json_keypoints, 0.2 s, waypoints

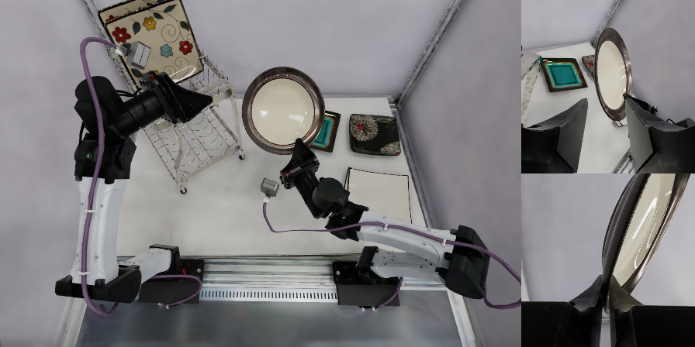R 272 -70 340, 87 48 8, -10 3 99, 5. L 275 156 513, 69 -72 -2, -62 -60 50, 42. Camera -171 15 969, 49 1 -87, 2 -100 -1
{"right": {"points": [167.0, -127.9, 330.3, 273.3, -70.8, 326.9, 270.7, -70.1, 352.2]}, "left": {"points": [192.0, 242.8, 515.2, 255.3, 137.0, 528.5, 294.0, 174.6, 497.5]}}

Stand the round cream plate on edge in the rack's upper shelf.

{"right": {"points": [150.7, -113.8, 367.5, 257.6, -58.8, 372.9, 255.0, -59.2, 392.7]}, "left": {"points": [171.5, 218.8, 524.4, 237.9, 114.8, 537.3, 276.3, 154.7, 507.1]}}
